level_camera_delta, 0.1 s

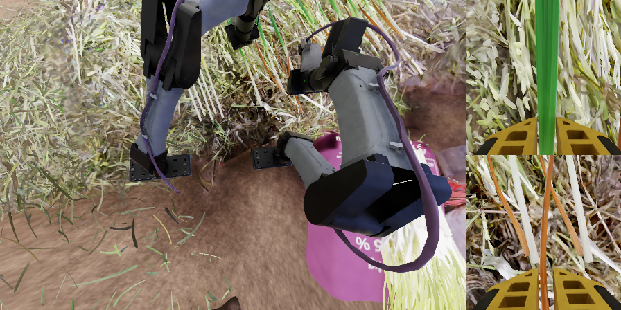R 230 442 333, -5 85 52, 99 0 10, 7. L 52 486 531, -3 91 42, 93 -13 34, 11. Camera 655, 5 98 19, 100 -5 0

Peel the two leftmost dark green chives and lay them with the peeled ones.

R497484504505497501495 L488462500506502497497
